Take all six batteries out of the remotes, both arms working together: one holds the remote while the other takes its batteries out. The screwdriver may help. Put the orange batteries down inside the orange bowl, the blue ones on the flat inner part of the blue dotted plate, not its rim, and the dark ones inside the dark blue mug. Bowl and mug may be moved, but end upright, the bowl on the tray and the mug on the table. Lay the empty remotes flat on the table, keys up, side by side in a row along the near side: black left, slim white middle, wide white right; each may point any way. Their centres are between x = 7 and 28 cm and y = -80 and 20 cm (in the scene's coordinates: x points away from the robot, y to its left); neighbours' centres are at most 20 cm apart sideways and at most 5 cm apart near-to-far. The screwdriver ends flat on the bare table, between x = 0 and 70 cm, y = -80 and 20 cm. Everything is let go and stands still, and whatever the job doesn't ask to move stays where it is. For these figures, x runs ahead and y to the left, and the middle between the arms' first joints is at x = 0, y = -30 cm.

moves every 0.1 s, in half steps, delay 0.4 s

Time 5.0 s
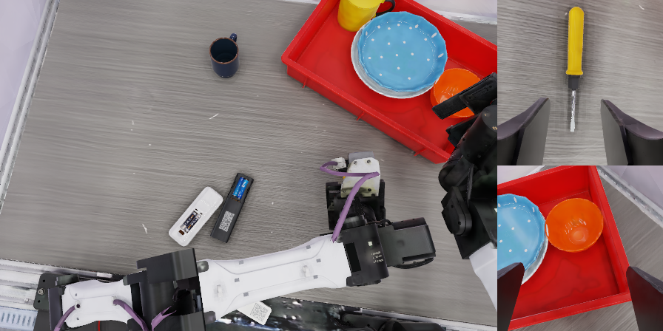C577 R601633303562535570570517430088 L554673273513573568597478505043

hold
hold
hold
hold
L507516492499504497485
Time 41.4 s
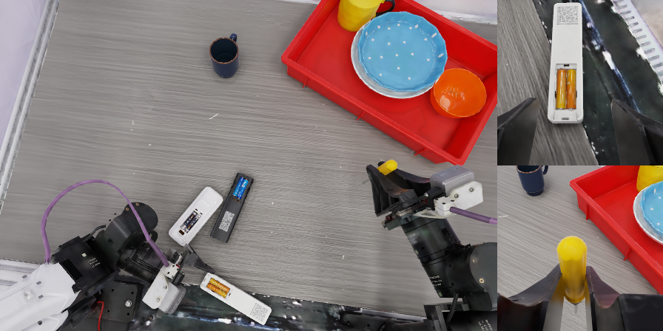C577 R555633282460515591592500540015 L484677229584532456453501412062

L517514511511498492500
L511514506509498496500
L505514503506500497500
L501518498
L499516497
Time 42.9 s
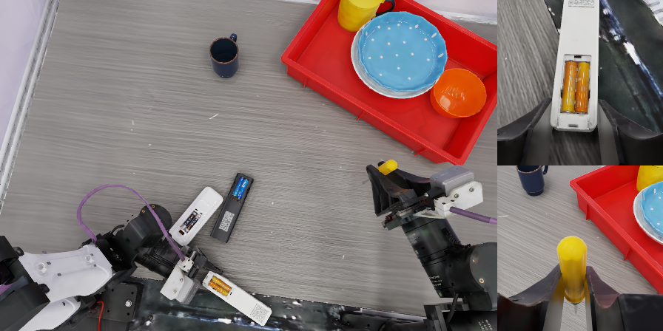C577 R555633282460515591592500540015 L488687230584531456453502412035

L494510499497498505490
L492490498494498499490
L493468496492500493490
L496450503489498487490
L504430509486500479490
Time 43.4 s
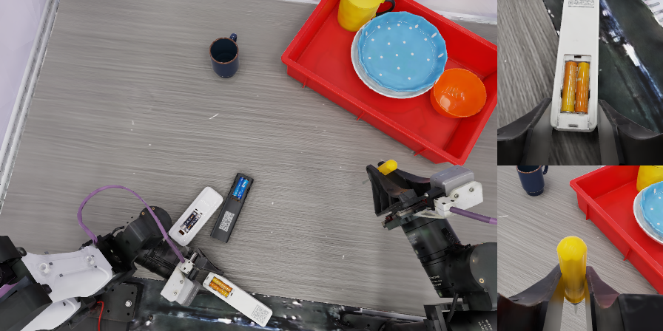C577 R555633282460515591592500540015 L488687230584531456453502412035

L525426538491490479490
L538426557493484483490
L544430562500484484490
L556428582506478485490
L560434596508472486490
L555438591509474487490
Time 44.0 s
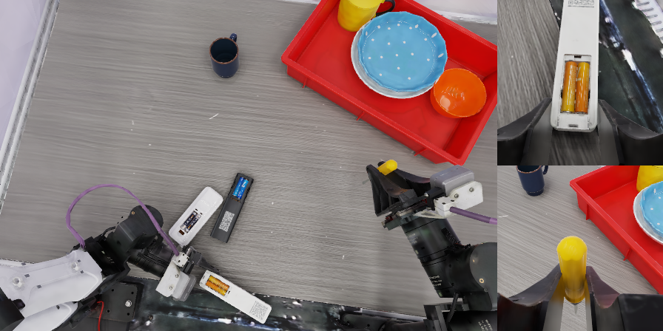C577 R555633282460515591592500540015 L487684231587529459459496409035

L558444599509470487490
L559448605511468488490
L557452601511470488490
L560448608514470487490
L563444611515468485490
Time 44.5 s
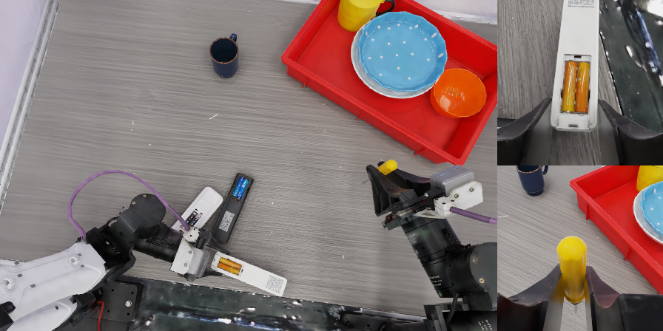C577 R555633282460515591592500540015 L493679241591529472473493404035

L559444605516470483490
L562444608517468484490
L563444611517468484490
L562440604517472484490
L565440608518470483490
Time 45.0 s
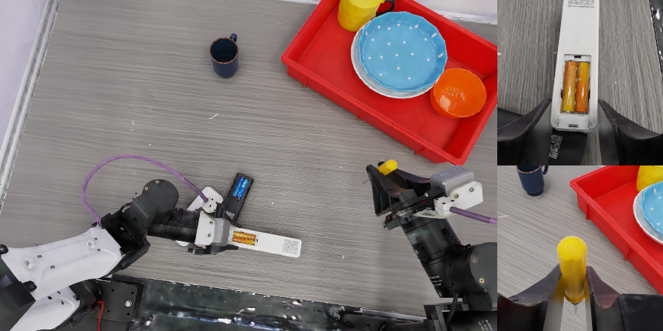C577 R555633282460515591592500540015 L500680255593534489492491401035

L565442608517470484490
L562444600516472483490
L566448601517472484490
L566450604517470484490
L564452596517472484490
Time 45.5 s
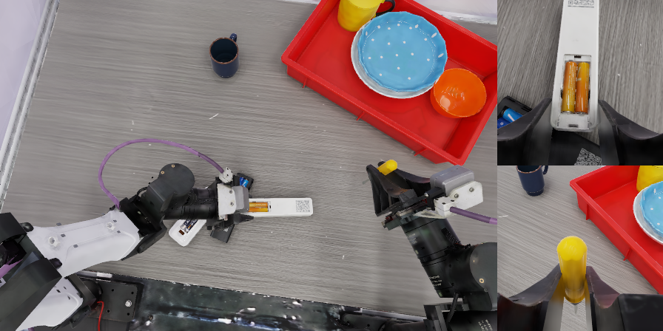C577 R555633282460515591592500540015 L506681270592538509512493401035

R477514513 L559454589517476482490
R455528528 L552454580517478482490
R436540543504500502490 L551456578517480482490
R454532534505504503490 L544454565517486482490
R464528537509508505490 L537458549515492481490
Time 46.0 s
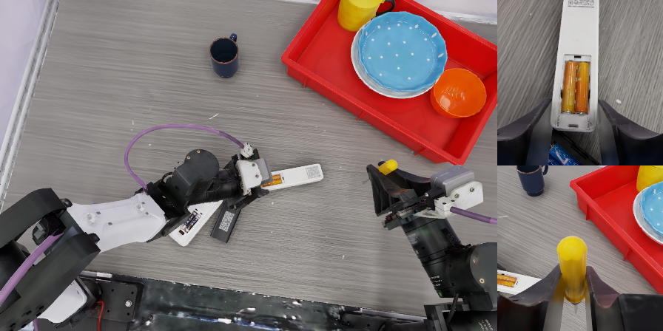C577 R555632282461515591592500540015 L513684284587542526530496405035

R463526535511510506490 L530462537515496481490
R445530543512508507490 L529468531515498481490
R459528530509506505490 L528466529512500482490
R462526532508508507490 L525468525511500483490
R461508534514508508490 L523472524510500485490
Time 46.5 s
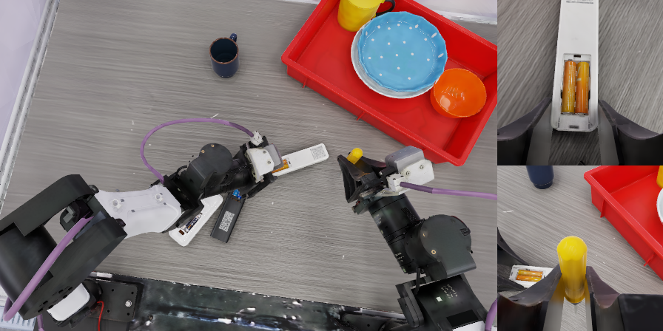C577 R544640289458518589591500542015 L517686291584541535539498408035

R448512538513506509490 L523478521510500485490
R452512533510504507490 L521480520509502487490
R467494532515506510490 L518482517507502488490
R473482529517506511490 L517486516505502491490
R476488523515504510490 L516488513504502493490
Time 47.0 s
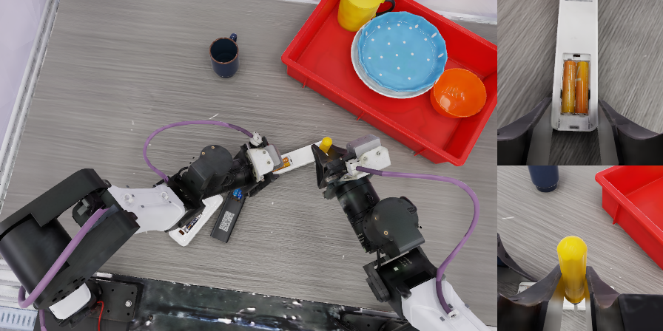C577 R534650296459519589591500541015 L518687293585538537540499408035

R477496517511502508490 L514490512504502493490
R482494513510502507490 L514492512504502493490
R486492509510502507490 L512492511503502495490
R491494504510502507490 L512494511
R495498502508502507490 L510496510
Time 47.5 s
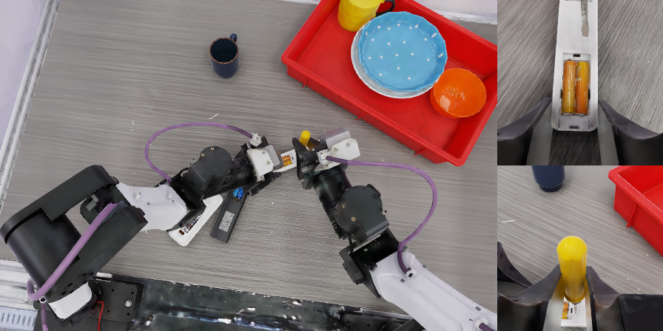C577 R528656301460518590591500540015 L519687294586535538540501408035

R496502500506500506490 L511498508
R497504496504500505490 L511498508
R498502495504500505490 L509498509
R499500493 L510498507
R499500493 L510500507
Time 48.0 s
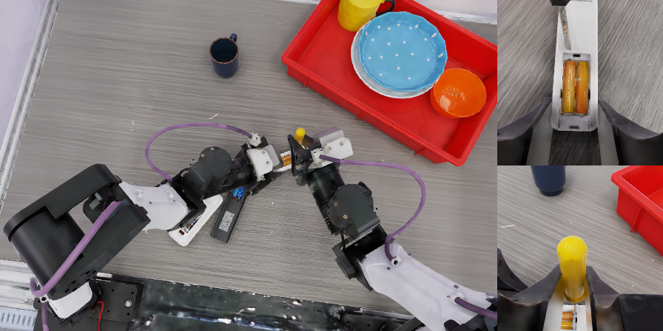C577 R526658303461515591592500540015 L519687294586534538540501408035

R500500491 L508500507
R500502491 L504500505
R500504491
R500506491
R503508490
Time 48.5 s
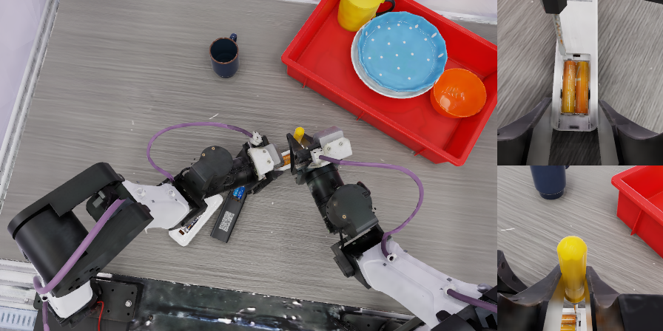C577 R526658303461513591592500540015 L520687295586533538540501408035

R503512490
R503510495
R501504498
hold
hold
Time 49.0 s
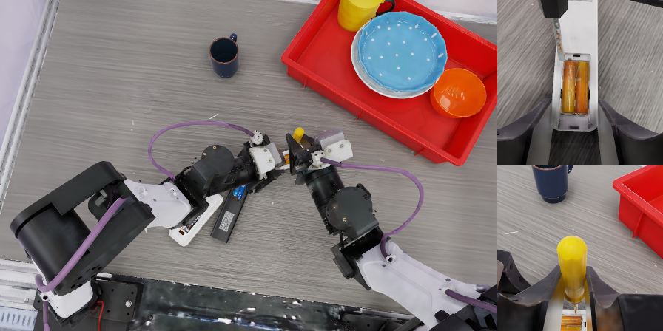C577 R525657302460512591592501540015 L521687295587532538540501408035

R501506498500502500490
R502512496500504500490
R502518496500506500490
R504514497
R504508500
R504514500
R503512499
